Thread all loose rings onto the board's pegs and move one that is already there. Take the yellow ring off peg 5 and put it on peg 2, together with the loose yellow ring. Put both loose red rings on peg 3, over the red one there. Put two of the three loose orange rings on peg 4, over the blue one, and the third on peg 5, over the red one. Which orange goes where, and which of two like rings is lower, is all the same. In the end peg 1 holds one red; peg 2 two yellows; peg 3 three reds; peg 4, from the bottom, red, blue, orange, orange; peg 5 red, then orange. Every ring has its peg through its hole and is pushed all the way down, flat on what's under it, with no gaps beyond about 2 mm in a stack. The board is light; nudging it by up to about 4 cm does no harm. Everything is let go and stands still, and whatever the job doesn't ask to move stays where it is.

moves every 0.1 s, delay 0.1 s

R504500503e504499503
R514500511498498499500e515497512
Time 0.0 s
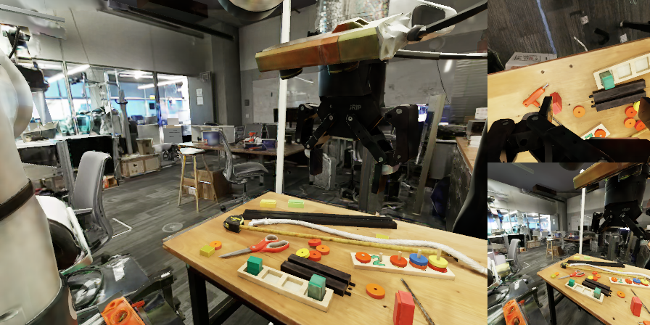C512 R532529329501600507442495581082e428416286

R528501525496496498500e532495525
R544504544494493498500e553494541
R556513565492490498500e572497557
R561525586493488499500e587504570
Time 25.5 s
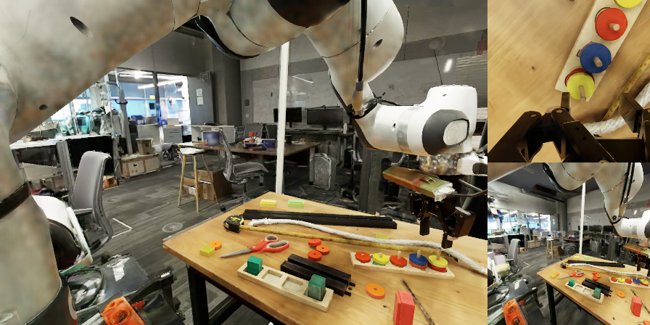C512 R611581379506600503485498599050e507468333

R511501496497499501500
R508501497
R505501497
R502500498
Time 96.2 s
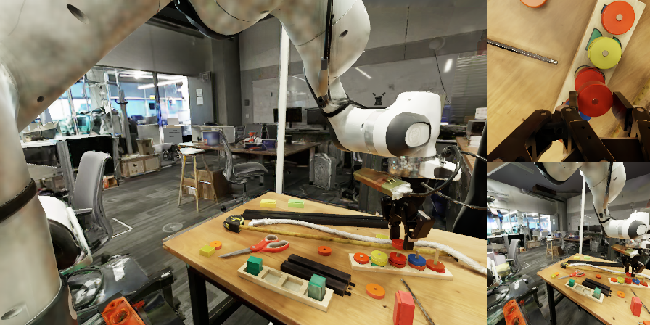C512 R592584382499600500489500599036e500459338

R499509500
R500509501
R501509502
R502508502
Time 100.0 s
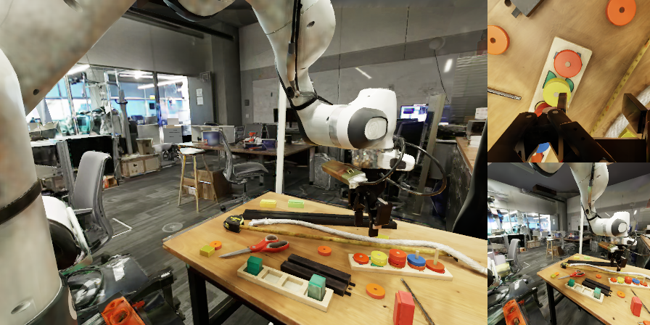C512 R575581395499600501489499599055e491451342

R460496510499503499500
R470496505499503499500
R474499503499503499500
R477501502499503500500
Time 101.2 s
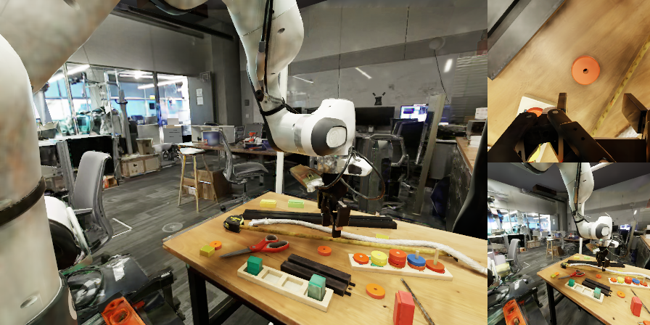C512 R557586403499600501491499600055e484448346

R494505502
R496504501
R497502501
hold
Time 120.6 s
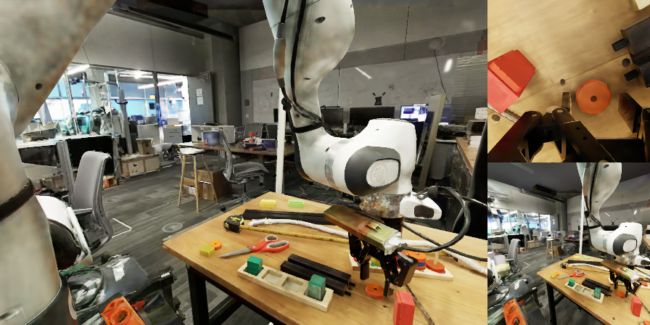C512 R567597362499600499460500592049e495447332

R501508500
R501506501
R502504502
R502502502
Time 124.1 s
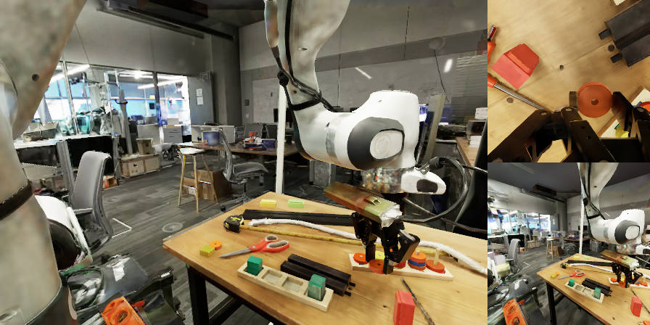C512 R568582363502600501467499595036e489439327

R532483516499510502490
R539492519498510502490
R542499521498510502490
R545503523499510502490
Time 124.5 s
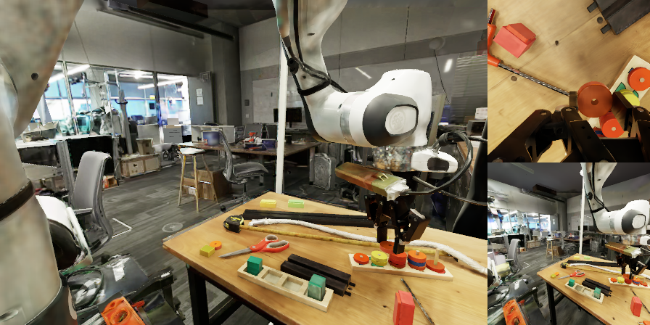C512 R578575367502600501478499598036e490440328

R546505524499510502490
R545504524499509503490
R534503519499507503490
R530503517500506502490
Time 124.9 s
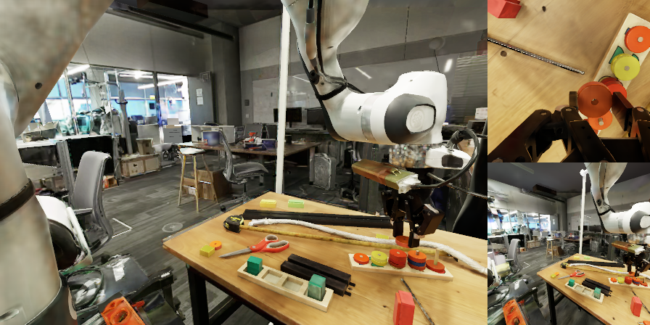C512 R588576372502600500486500599036e495447331

R526504515500505502490
R523503514500505502490
R521502513500504502490
R516501511500504502490
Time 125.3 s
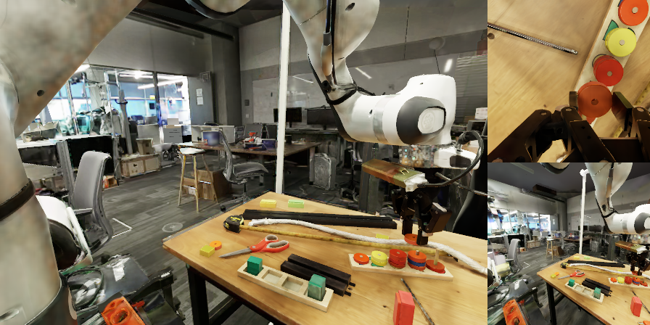C512 R595577376502600500491500600036e499453333

R513503508500502503490
R510505507499502503490
R509506506
R508507505
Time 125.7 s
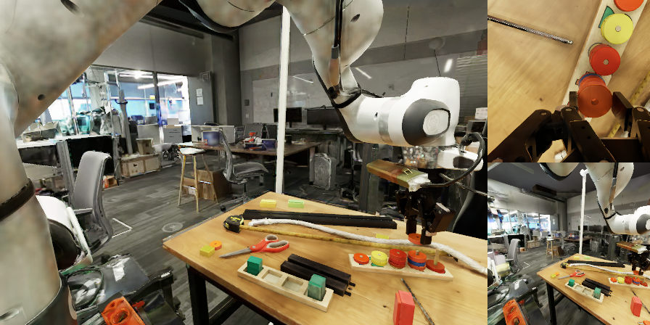C512 R599578378501600500493500600036e501458335

R508507505
R507505504
R505502503
R503500503
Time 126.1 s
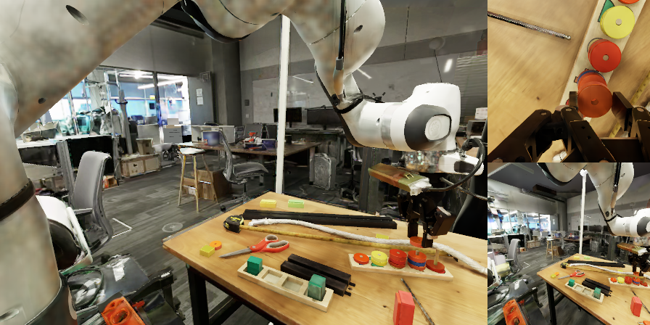C512 R601581378502600500493500600036e502461336

R502498502
R501497502
R501497501
R501498501
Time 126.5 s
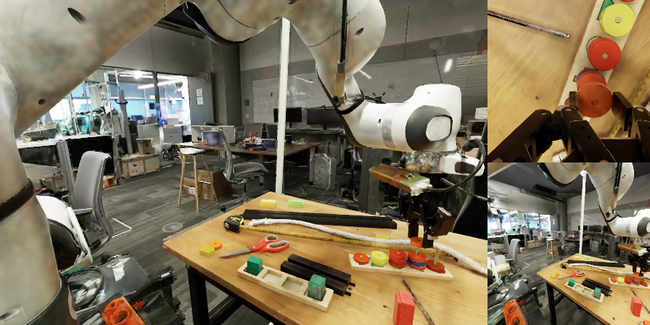C512 R601581379501600500493500600036e502462336

hold
hold
hold
hold
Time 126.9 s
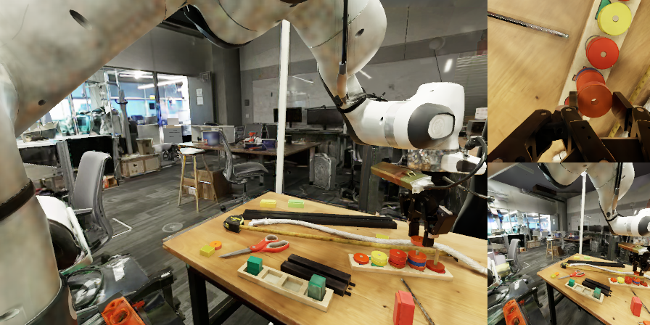C512 R601580379499600500494500600036e503463336

hold
hold
hold
hold
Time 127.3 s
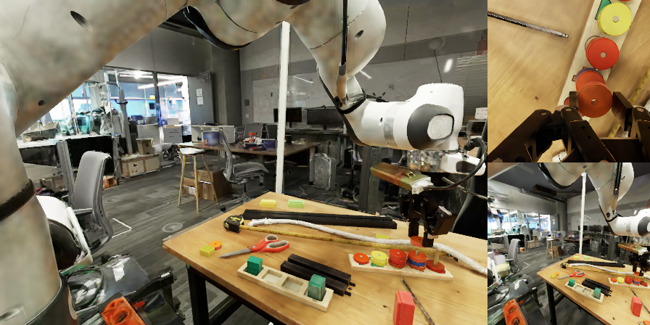C512 R601581379499600500494500600036e503463336

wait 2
R499503500
R498507499
R498511499
R498513499
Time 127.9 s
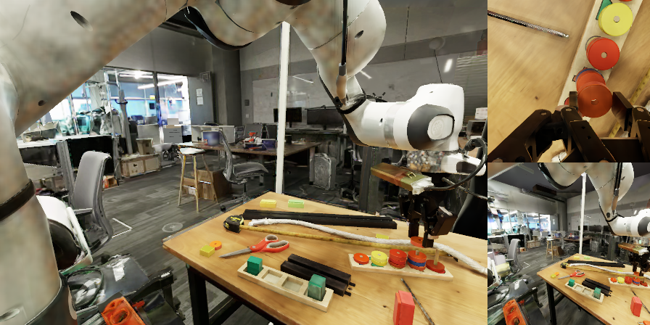C512 R601581379499600499493501600036e503463336

R499511500
R501509501
R502507502
R503505502
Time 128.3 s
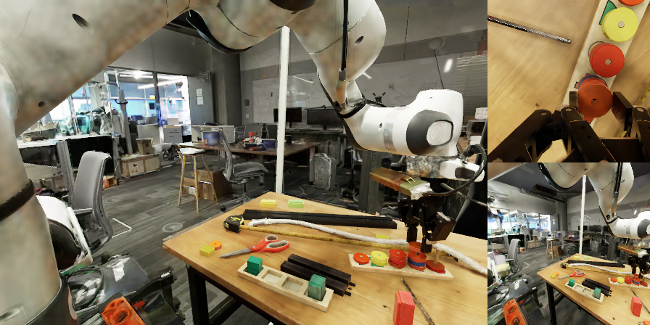C512 R600584378498600499493501600036e503464337

R503504502
R504503503
R504503503
R504503503
R504503503
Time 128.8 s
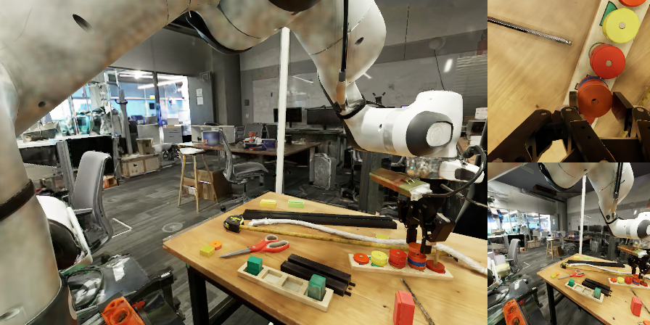C512 R600584378498600499493501600036e503464337

R503502502
R502502502
R500503501
R500504501
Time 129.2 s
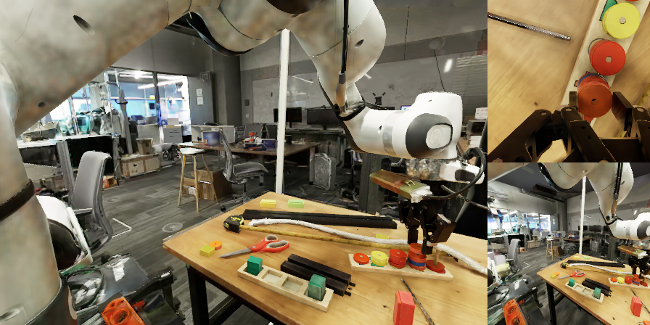C512 R601585379500600499493501600036e503465337

R499505501
R499505501
R499506501
R499507501
R499507501
R499507501
R499507501
R499507501
R499507501
R499507501
R499507501
R499507501
R499507501
R499507501
R499507501
R499507501
R499507501
R499503501
R499499501
R499498502
R499496502
R499496502
R499497502
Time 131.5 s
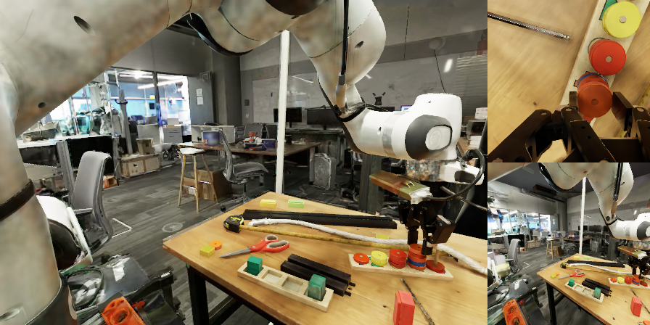C512 R601586379500600500493500600036e503465337

R500497501
R500496501
R501495500
R500496500
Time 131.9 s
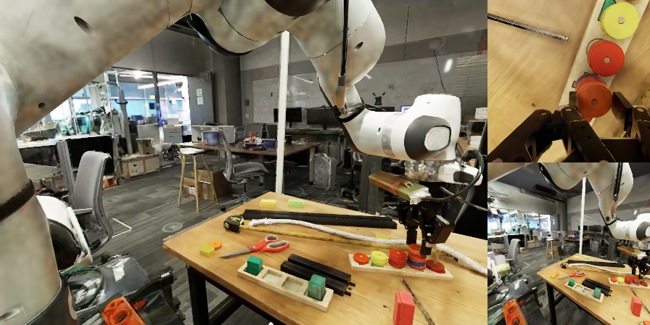C512 R601586379500600500493500600036e503465337

R500496500
R499497499
R498498499
R498498498
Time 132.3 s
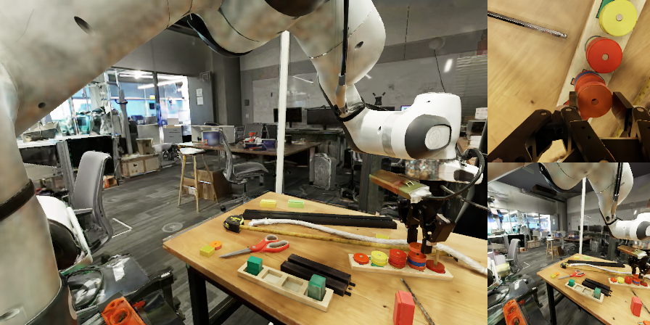C512 R601585379500600500493500600036e504465337

R498500498
R498502498
R498504499
R497506499
R497507499
R498509499
R498508499
R498507499
R498507499
R498507499
R498507499
R498507499
R498507499
R499507499
R499507499
R499507499
R499507499
R499507499
R499507499
R499503499
R499499499
R499497499
R499495499
R499496499
R499496499
R499496499
R499496499
R499496499
R499496499
R499496499
R499496499
R499497499
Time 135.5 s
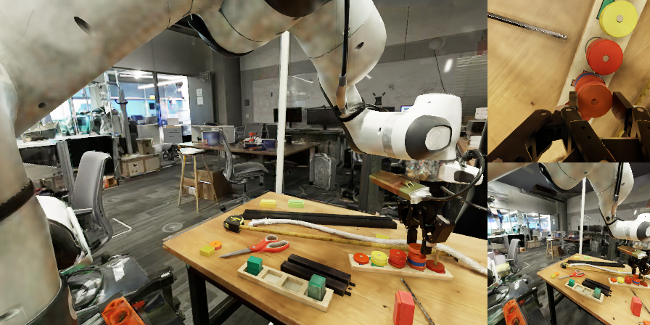C512 R601586379499600500493500600036e504466337

R500496499
R501498499
R501500500
R501502500
R501504500
R501505500
R501507500
R501507500
R501506500
R502504500
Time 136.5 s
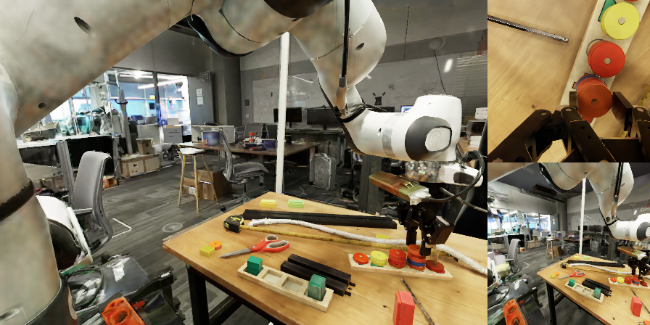C512 R600586379499600500494500600036e504466337

R502503501
R502503501
R502503501
R502503501
R502502501
R503502501
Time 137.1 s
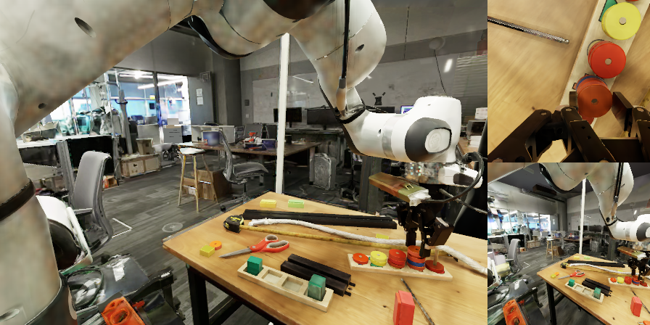C512 R600587379498600499494500600036e504466337

R503501501
R503500501
R503500501
R502500501
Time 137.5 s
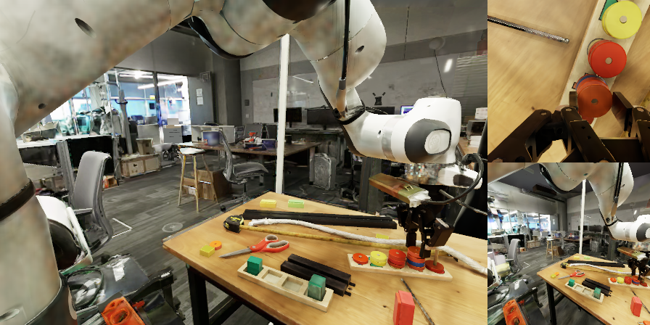C512 R601587379499600500494500600036e504466337

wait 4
R502501500
R503503500
R503503500500499500515
R503502500500500500515
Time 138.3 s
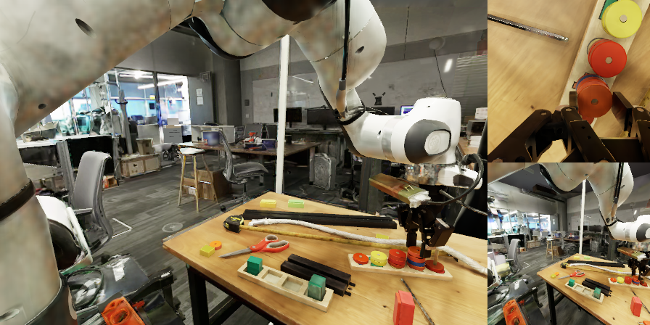C512 R601588379499600500494500600036e504467337

R502501500500500500515
R502500500500500500510
hold
hold
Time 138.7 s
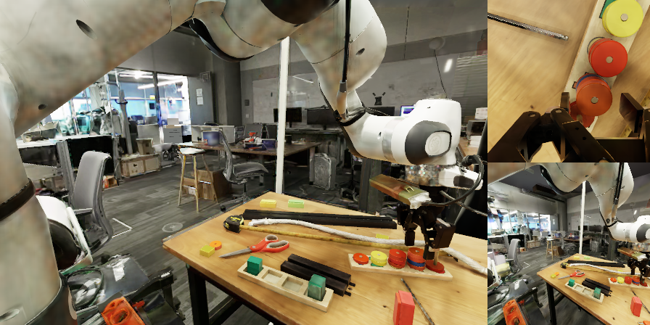C512 R601588379500600500494500600051e504467337

hold
hold
hold
hold
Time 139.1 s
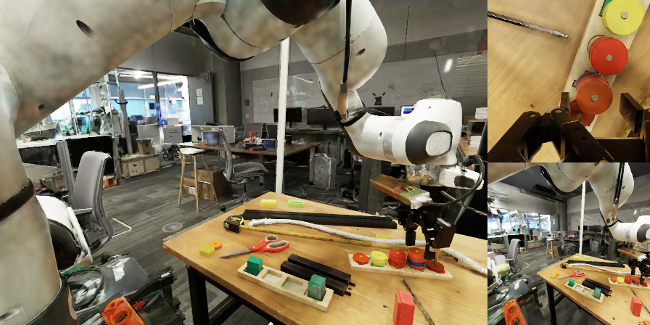C512 R602588379500600500494500600051e504467337

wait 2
R499493500
R499487500
R498482499500499500500
R496478499
R485475500500497501500
R473475502500495502500
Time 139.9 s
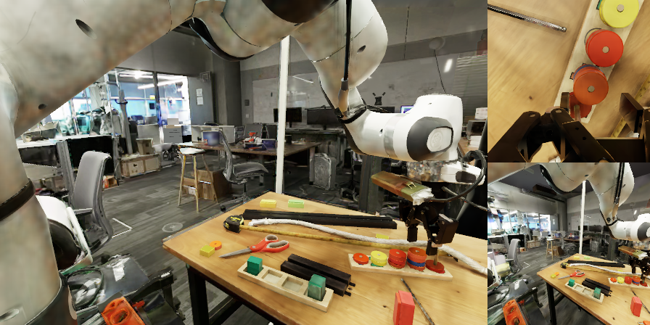C512 R604585380502600501493500600051e504466337

R457480505499493502500
R446484506499491502500
R442488506499490501500
R440491506500490500500
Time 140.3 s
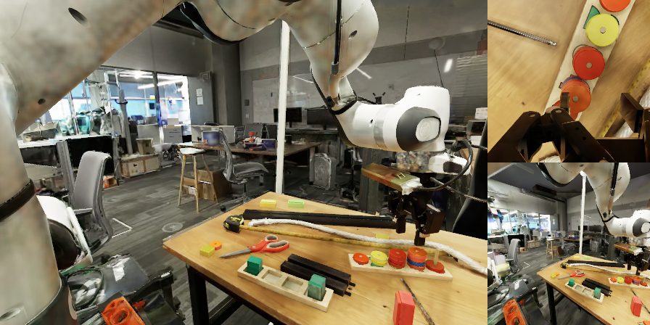C512 R594581385500600500487500599051e500459337

R439492504500490500500
R441492502500490500500
R441491502500490500500
R442491502500490499500
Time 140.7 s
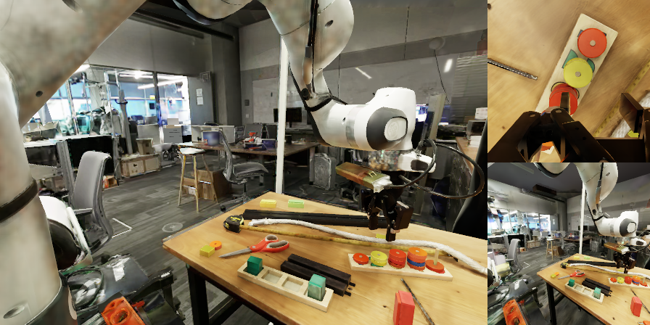C512 R580581390500600501479499598051e494452338

R443491501500490499500
R443492501500490499500
R442492501500490499500
R445492500500490499500
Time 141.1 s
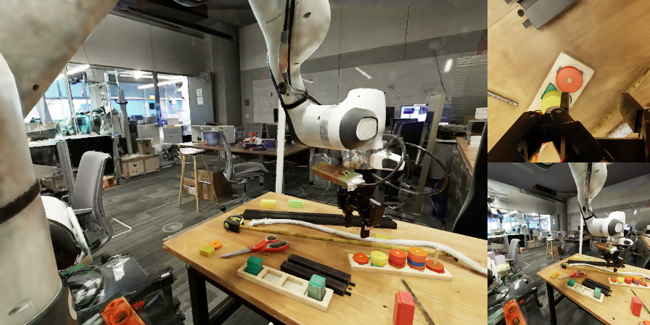C512 R566581394500600501471499596051e488446339

R444492501500490499500
R444491501500490499500
R446491500500490499500
R445492500500491499500
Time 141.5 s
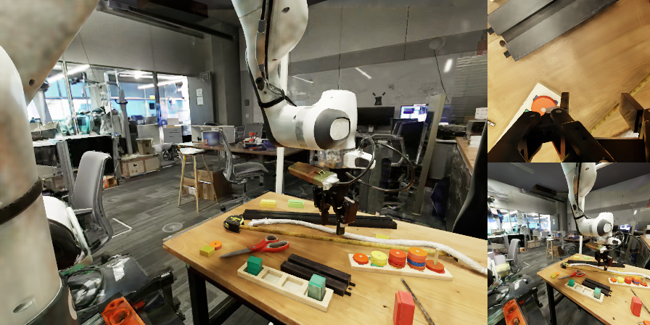C512 R553581398500600500462500593051e483441340

R445492500500491499500
R447492500501491499500
R447492500501492499500
R447492500500492499500
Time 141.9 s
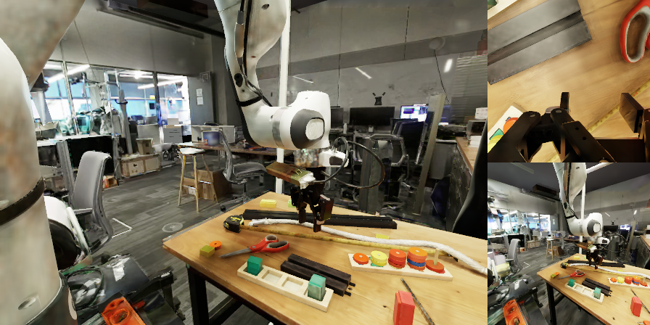C512 R539581403500600501454499589051e478438340

R448492500500492499500
R448492501500492499500
R447493501501493498500
R449493500501493498500
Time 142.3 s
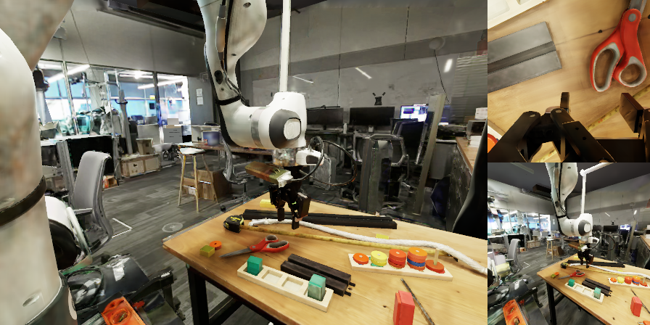C512 R527581406500600501447499585051e473435341

R449493499500493498500
R448493499500493499500
R451493499500493499500
R450493500501493499500
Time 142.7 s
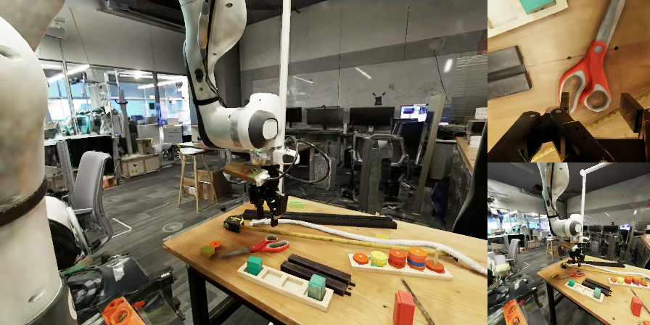C512 R511581411500600501439499580051e468433342

R451493500501493499500
R452493500501493499500
R452494499500493499500
R454495499500493498500
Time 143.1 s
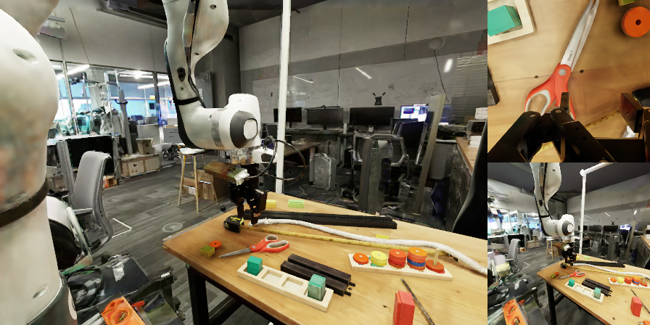C512 R497581415500600501433499574051e463432343

R467495496500495498500
R470497495501496499500
R474498494501496499500
R475499494501496499500
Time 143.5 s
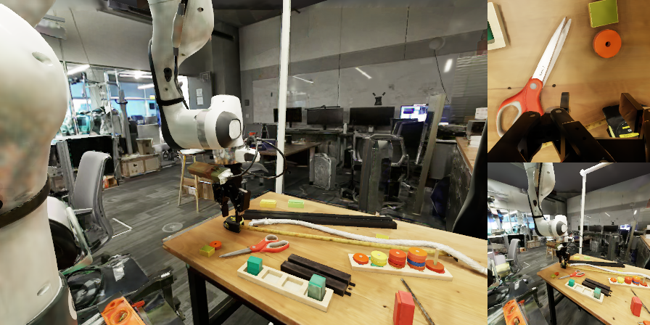C512 R488581418500600501429500571051e460431344

R479499493501497499500
R481500493
R485501493500498499500
R487502492
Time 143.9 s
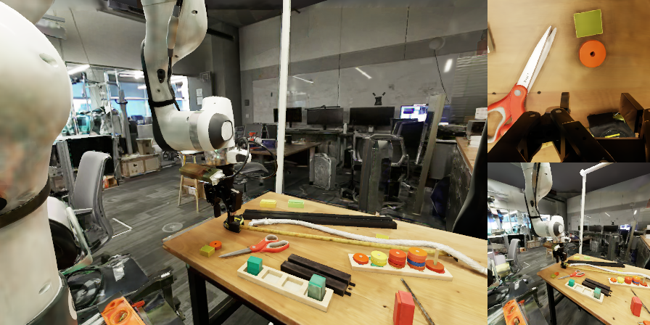C512 R482582419500600501426499568051e458431344

R488503493
R489505493500499499500
R489506493
R489506493501499499500
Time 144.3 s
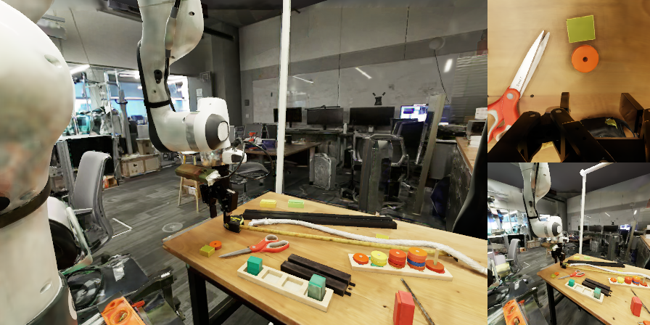C512 R480582420501600501425500567051e458431345

R492505493
R495503492
R497502491
R498501491
